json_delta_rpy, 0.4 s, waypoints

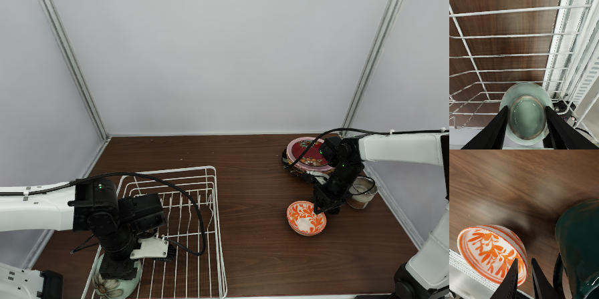R 259 -282 60, -8 25 -96, 38 -89 -27, 19. L 86 238 98, 4 6 -100, -100 -4 -5, 54. Camera -170 11 657, 77 0 -63, -1 -100 -1

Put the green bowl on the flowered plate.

{"right": {"position": {"x": 3.7, "y": -9.0, "z": 36.5}, "rotation": {"roll": -0.5, "pitch": -0.1, "yaw": 0.5}, "grip": 0.22}, "left": {"position": {"x": -0.6, "y": -10.0, "z": 6.6}, "rotation": {"roll": 6.7, "pitch": 0.2, "yaw": 0.0}, "grip": 0.14}}
